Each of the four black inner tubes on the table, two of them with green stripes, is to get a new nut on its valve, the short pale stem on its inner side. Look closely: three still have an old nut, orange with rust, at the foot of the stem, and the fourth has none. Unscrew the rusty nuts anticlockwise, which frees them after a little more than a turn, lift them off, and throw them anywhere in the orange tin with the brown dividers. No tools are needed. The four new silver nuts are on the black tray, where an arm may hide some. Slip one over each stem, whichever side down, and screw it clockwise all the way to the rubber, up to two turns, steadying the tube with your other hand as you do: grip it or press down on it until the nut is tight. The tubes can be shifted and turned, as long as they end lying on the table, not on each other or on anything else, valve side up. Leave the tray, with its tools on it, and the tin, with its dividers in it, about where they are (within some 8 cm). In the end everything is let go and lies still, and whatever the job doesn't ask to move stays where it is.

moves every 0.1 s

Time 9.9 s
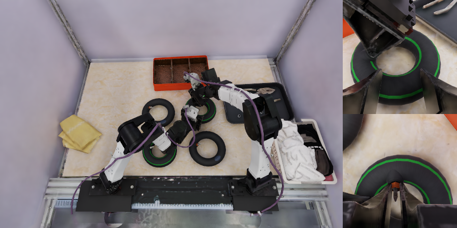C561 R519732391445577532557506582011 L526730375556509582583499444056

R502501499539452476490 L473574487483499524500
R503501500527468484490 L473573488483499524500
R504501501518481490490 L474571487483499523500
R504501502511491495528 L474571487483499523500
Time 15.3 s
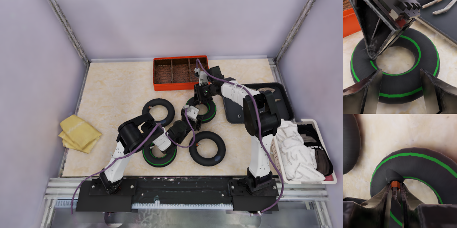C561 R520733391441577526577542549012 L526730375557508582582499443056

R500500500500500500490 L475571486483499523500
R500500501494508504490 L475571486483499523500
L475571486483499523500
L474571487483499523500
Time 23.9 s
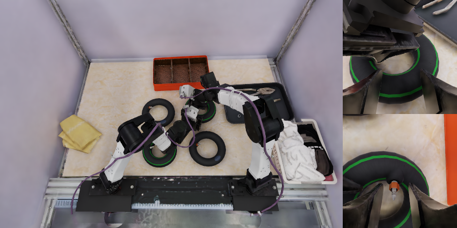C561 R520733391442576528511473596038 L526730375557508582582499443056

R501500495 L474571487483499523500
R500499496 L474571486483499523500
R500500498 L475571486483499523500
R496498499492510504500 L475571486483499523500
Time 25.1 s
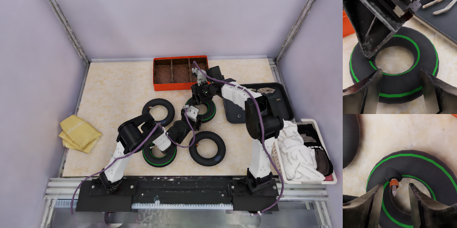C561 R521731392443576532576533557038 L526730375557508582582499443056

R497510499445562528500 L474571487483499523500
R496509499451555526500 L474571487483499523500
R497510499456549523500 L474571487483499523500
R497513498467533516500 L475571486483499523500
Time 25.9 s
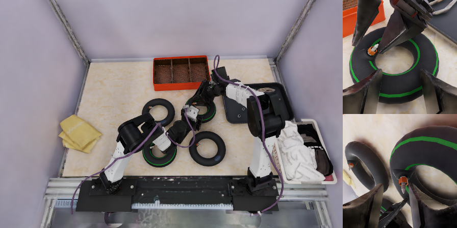C561 R520729392442575532570566472038 L526730375557508582582499443056

R500516498492502502500 L474571487483499523500
R501515498494502501500 L474571487483499523500
R501511499495501501500 L474571487483499523500
R501502500 L475571486483499523500
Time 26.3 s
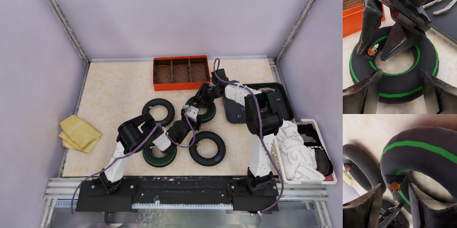C561 R520734391442576528568565466038 L526730375557508582582499443056

R500498500 L475571486483499523500
R500498500 L475571486483499523500
R500498500 L474571487483499523500
L474572487483499523500
L474571487483499523500
L474571487483499523500
L474571487483499523500
L474571487483499523500
L474572487483499523500
L474571487483499523500
L475571486483499523500
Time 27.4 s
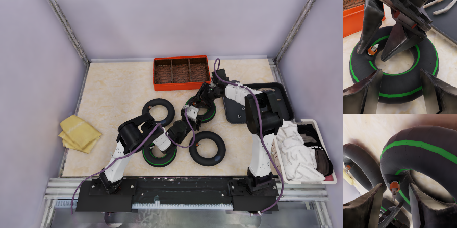C561 R521734391441576528568565466038 L526730375557508582582499443056

R500498501 L475571486483499523500
R500498501 L475571486483499523500
R500498502 L474571487483499523500
R499498502 L474571487483499523500
R499498502 L474571487483499523500
R499497502 L474571487483499523500
R498497502502501499500 L474571487483499523500
R498497501501501499463 L474571487483499523500
R498498501501501499463 L474571487483499523500
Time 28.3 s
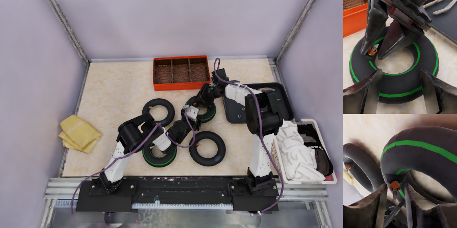C561 R521734391441576528568565466019 L526730375557508582582499443056

R500498502501501499475 L474571487483499523500
R500498502501501499489 L475571486483499523500
R500498502501501499489 L475571486483499523500
R500498502501501499489 L475571487483499523500
R500498502509491495490 L474571487483499523500
R500497502517481491490 L474571487483499523500
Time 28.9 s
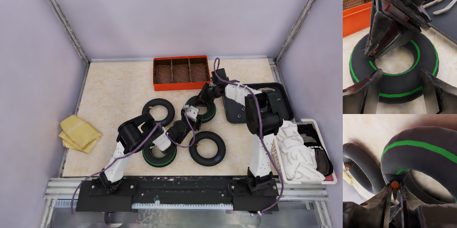C561 R521733391442576528570564470013 L526730375557508582582499443056

R500496502529466485490 L474571487483499523500
R500496502538454481490 L474571487483499523500
R501496501544446478490 L474571487483499523500
R501496501548441477490 L474571487483499523500
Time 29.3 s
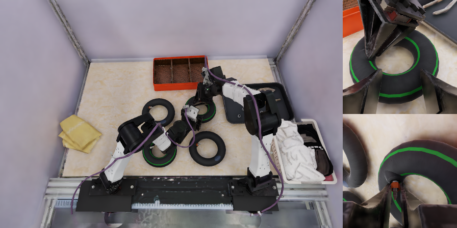C561 R520733391443577528582554520013 L526730375557508582582499443056

R502496500549439476490 L475571487483499523500
R502496500550438476490 L475571486483499523500
R502496499551438475490 L475571486483499523500
R502497498551438475490 L474571487483499523500
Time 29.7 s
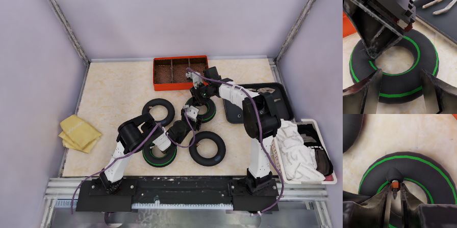C561 R520733391443577528559516579013 L526730375557508582582499443056

R503497498546444478490 L474571487483499523500
R502499499540451481490 L474571487483499523500
R502500500528466487490 L474571487483499523500
R501500500518479493490 L474571487483499523500
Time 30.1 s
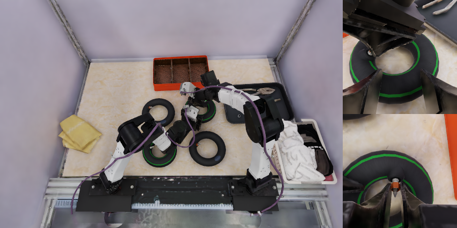C561 R520732390443577528518479596013 L526730375557508582582499443056

R502500500510490496490 L474571487483499523500
R502499500506495499490 L475571486483499523500
R502499500504498500490 L475572486483499523500
R501498499504499500490 L475571486483499523500
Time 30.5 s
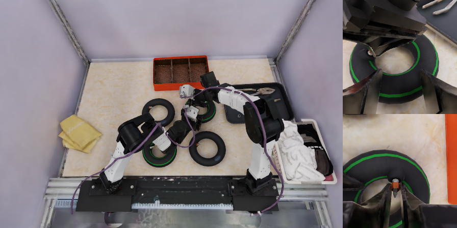C561 R520732390443577528511474596013 L526730375557508582582499443056

R501496498 L474571487483499523500
R502496498 L474571487483499523500
R503495498 L474571487483499523500
R504495498 L474571487483499523500
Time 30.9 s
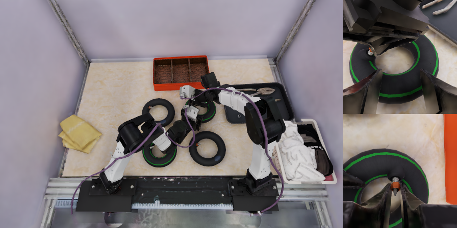C561 R520732390443577529511472595013 L526730375557508582582499443056

R503496498 L474571487483499523500
R502496498 L474571487483499523500
R501497498 L475571487483499523500
R501497498 L474571487483499523500
R501497498 L475571487483499523500
R501497498 L474571487483499523500
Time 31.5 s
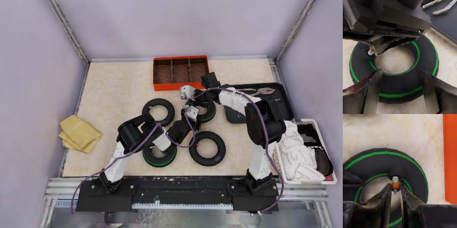C561 R520731390443577529510472595013 L526730375557508582582499443056

R500497498 L475571486483499523500
R500498498 L474571487483499523500
R499499499 L475571487483499523500
L474571487483499523500
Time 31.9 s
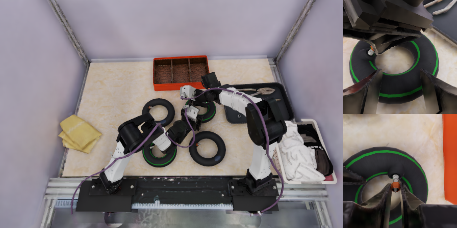C561 R521731390443577529511471595013 L526730375557508582582499443056

L475571486483499523500
R501497498 L474571487483499523500
R503495497 L474571487483499523500
R508490495 L474571487483499523500
R512487494 L475572487483499523500
R519481494498503503490 L475571487483499523500
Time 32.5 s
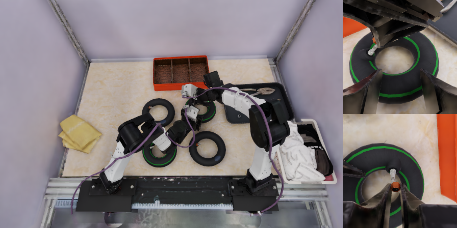C561 R523726390443575532512469594013 L526730375557508582582499443056

R525477494497505504490 L474571487483499523500
R525476513495511507490 L474571487483499523500
R521476534493515510490 L474571487483499523500
R509486557492518512490 L475571486483499523500
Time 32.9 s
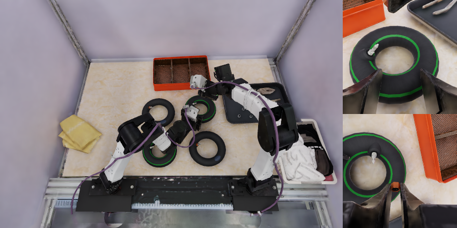C561 R531714396442570541525468591013 L526730375557508582582499443056

R498495574493520514490 L475571486483499523500
R492516577490520514490 L475571486483499523500
R490528577489520515490 L474571487483499523500
R492527573491520514490 L474571488483499523500
